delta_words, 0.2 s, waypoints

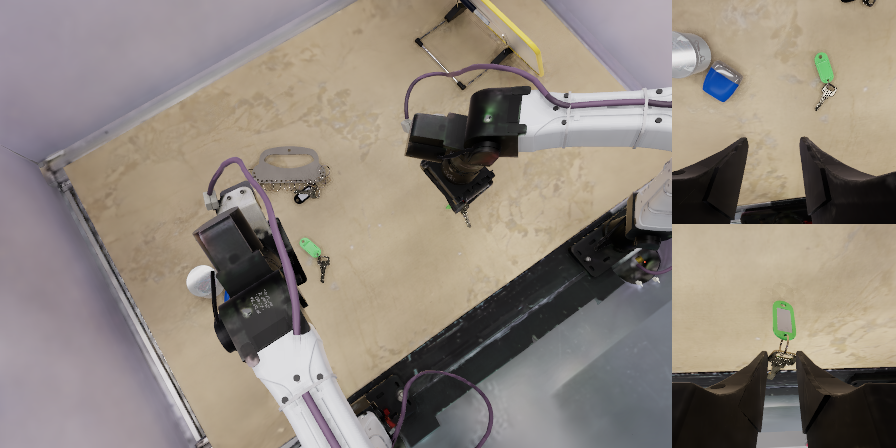R 225 724 225, 4 100 2, 81 -5 58, 25. L -102 645 84, -17 90 40, 90 -2 43, 46. Camera 809, 0 97 24, 100 0 0

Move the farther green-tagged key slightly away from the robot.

R right 17 up 14 away 33 ccw 6 tipleft 3 close 25 L right 5 down 13 away 16 tipnear 4 ccw 2 tipright 2 close 1
